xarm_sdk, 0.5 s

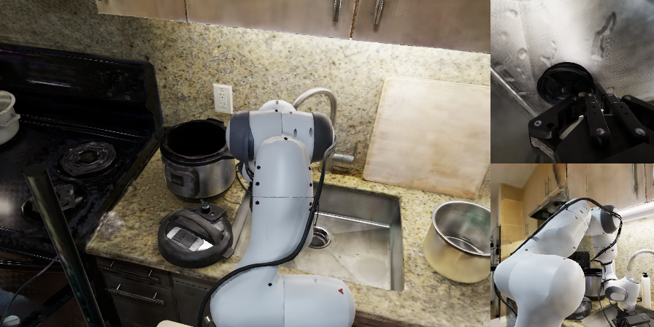R 571 132 26, 13 30 -94, -92 38 0, 8. Camera -416 -33 1098, 76 18 -62, 23 -97 0
arm.set_servo_cartesian([571.4, 132.2, 26.2, -179.9, 19.2, -112.4])
arm.set_gripper_position(77)

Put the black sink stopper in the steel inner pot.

arm.set_servo_cartesian([561.3, 47.3, 105.4, -180.2, 19.2, -112.6])
arm.set_gripper_position(3)
